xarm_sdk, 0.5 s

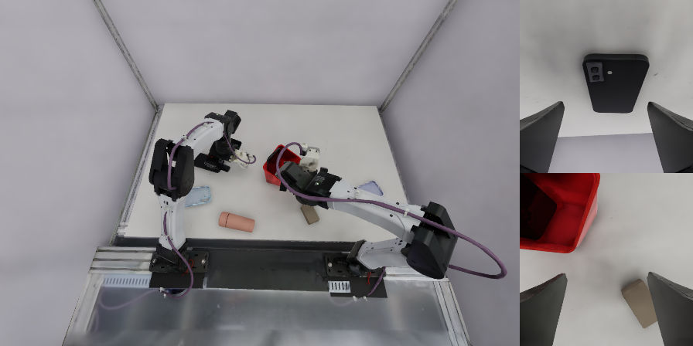R 255 -116 128, 73 -11 -68, -16 -99 -1, 89. L 408 214 53, 7 11 -99, -95 30 -3, 90. Camera -114 16 848, 49 2 -87, 2 -100 -1
right.set_servo_cartesian([255.5, -116.4, 128.4, -179.0, -47.2, -10.2])
right.set_gripper_position(845)
left.set_servo_cartesian([407.9, 213.6, 53.0, -178.3, 7.3, -107.5])
left.set_gripper_position(850)

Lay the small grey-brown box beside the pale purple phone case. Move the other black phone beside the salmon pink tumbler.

right.set_servo_cartesian([226.4, -149.5, 105.4, -180.4, -18.4, -39.2])
right.set_gripper_position(847)
left.set_servo_cartesian([402.5, 216.6, 50.7, -180.1, 7.8, -107.7])
